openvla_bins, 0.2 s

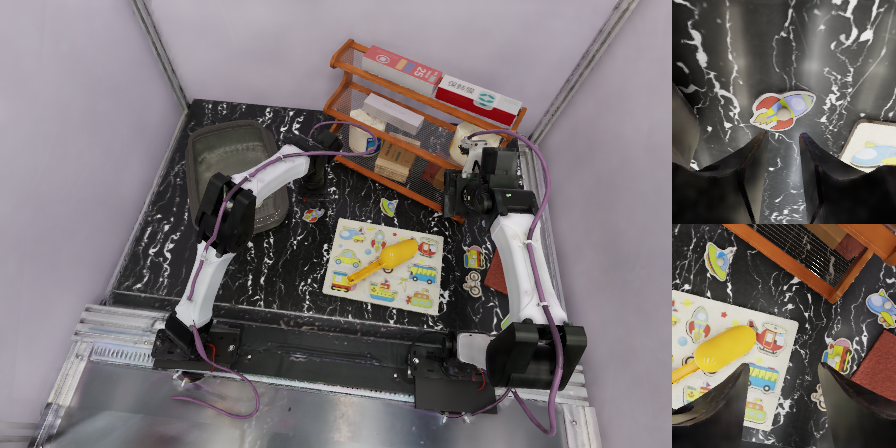R 281 -44 894, -7 -19 98, 100 -6 6, 53. L -63 -55 1083, -2 26 96, 100 5 0, 26. Camera 975, 1 -48 -88

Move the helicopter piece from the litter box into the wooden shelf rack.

128 128 128 128 128 128 156 126 107 94 133 137 134 81
